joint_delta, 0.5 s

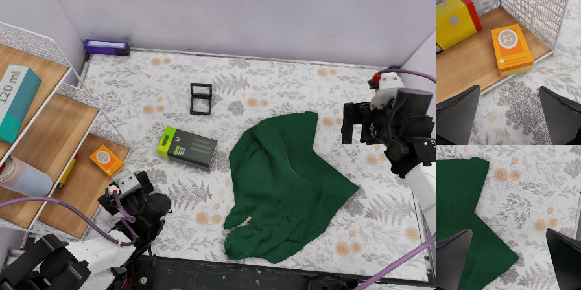R joints 1 88 75 -32 0 -10, 413 -306 202, 72 0 -70, 14 -98 15, 92. L joints -34 79 6 35 -74 -32, 245 329 60, 72 68 -16, 67 -74 -9, 77. Camera 54 50 854, 39 2 -92, 8 -100 2

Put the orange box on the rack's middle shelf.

L520595536547477438499
